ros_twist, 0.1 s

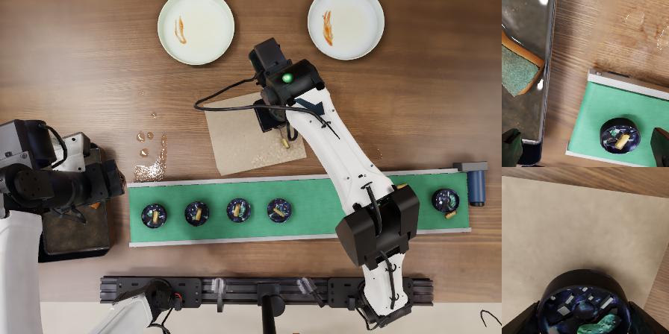R 417 -29 33, -2 0 -100, 35 -94 -1, 56. L 256 333 138, -1 0 -100, 31 -95 0, 82. Camera 288 32 749, 1 0 -100, 0 -100 0

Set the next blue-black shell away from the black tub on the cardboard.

right_twist: {linear: {x: -0.015, y: -0.005, z: -0.020}, angular: {x: -0.02, y: 0.02, z: 0.02}}
right_gripper: {position: 0.045}
left_twist: {linear: {x: 0.000, y: 0.000, z: 0.000}, angular: {x: 0.00, y: 0.00, z: 0.00}}
left_gripper: {position: 0.083}
